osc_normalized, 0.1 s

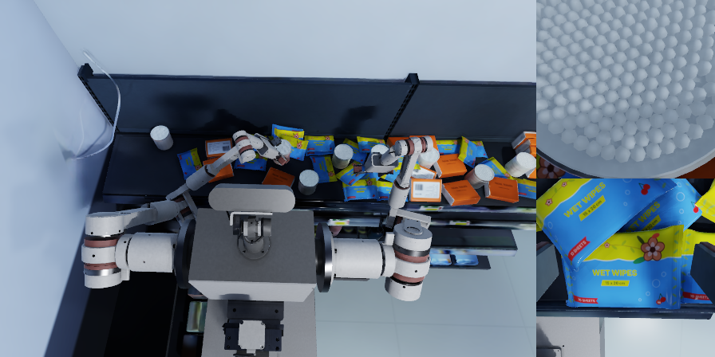R 396 -403 100, 25 0 -97, 1 -100 0, 78. L 504 -75 61, 33 -46 -83, -82 -57 0, 72. Camera -198 -33 1171, 47 1 -88, 3 -100 0

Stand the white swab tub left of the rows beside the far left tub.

[0.000, 0.000, 0.000, 0.000, 0.000, 0.000, -1.00, 0.075, 0.113, 0.073, 0.002, -0.003, 0.146, -0.45]
